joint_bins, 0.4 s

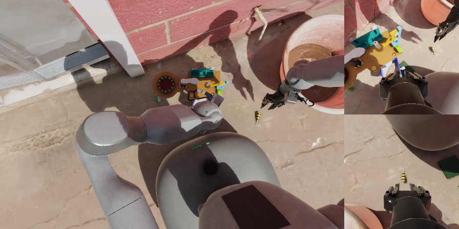R joints 30 53 -145 81 -6 26 -5, 249 -379 84, -29 16 -94, 50 87 -1, 37. L joints -19 -78 96 -95 -120 26 -32, 327 -97 169, 6 -26 -96, -78 -61 11, 16. Camera 312 99 1142, 5 -2 -100, -32 -95 0

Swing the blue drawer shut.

128 128 128 128 128 128 128 99 146 123 118 134 103 105 104 12
